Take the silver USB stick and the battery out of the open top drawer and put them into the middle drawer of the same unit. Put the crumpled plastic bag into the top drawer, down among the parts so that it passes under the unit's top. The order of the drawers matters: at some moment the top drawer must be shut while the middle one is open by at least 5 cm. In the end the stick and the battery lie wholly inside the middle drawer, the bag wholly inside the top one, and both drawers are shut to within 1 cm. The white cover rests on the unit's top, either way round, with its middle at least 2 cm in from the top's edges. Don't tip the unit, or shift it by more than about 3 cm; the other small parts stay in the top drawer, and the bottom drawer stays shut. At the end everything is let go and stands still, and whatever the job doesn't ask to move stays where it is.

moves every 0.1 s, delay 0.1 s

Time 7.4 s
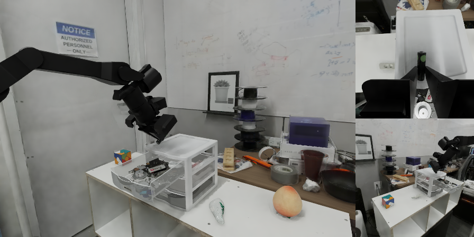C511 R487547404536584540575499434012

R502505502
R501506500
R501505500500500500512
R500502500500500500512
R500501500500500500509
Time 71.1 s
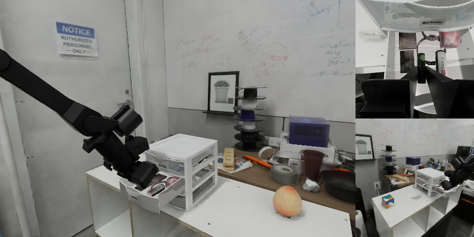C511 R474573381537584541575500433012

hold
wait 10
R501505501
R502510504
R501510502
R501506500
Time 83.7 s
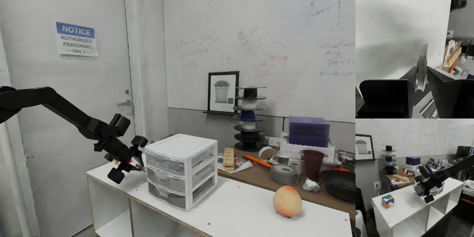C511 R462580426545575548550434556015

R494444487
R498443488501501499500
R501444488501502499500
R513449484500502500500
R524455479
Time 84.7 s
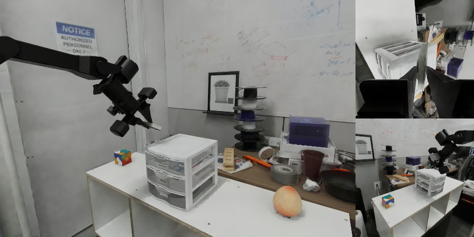C511 R476537411548575546553434553015

hold
hold
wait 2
R519508493
R553525477
R562531470
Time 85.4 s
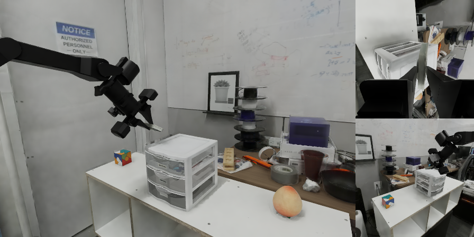C511 R481539409547575546554434553015

R535519481
R507504496
R497499503
hold
hold
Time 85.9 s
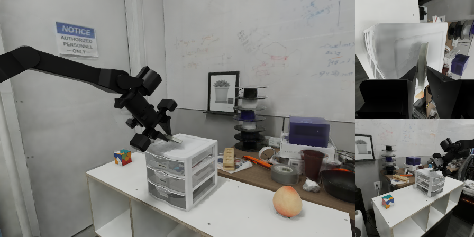C511 R493546403547575546553434553015

R501505498
R502510498
R502511499
R501506499
R500503500500500500514
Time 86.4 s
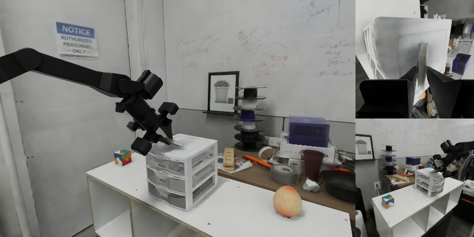C511 R494549402547575546554434553015

R500502500500500500514
R500500501500500500510
hold
hold
hold
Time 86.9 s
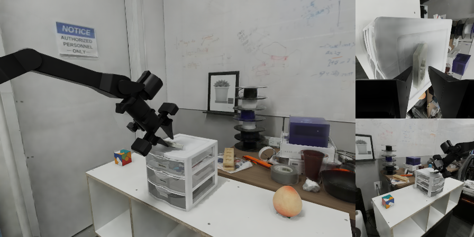C511 R494549402547575546554434553027

hold
R496494495
R491486491
R485478486
R482472483
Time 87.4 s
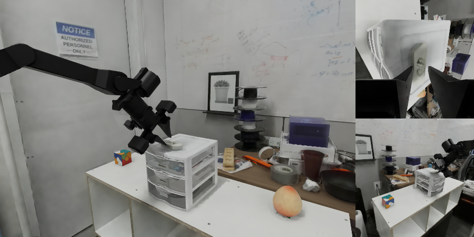C511 R491545399547575546554434553027

R479469481
R479469480
R487481488
R496494497
hold
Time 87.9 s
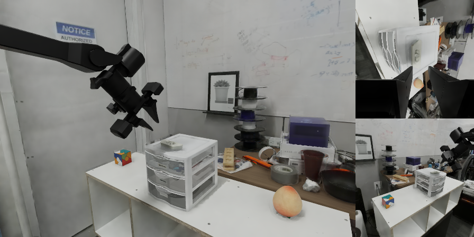C511 R484533392548575546554434552027

hold
hold
hold
hold
hold
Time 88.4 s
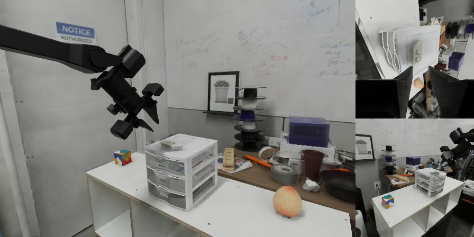C511 R484533392547575546554434553027

hold
hold
hold
hold
hold
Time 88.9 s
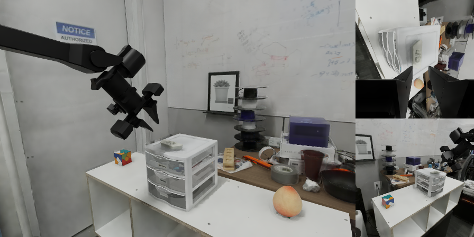C511 R484533392547575546554434553027

hold
hold
hold
hold
hold
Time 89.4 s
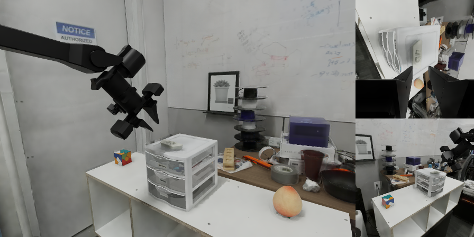C511 R484533392547575546554434553027

done
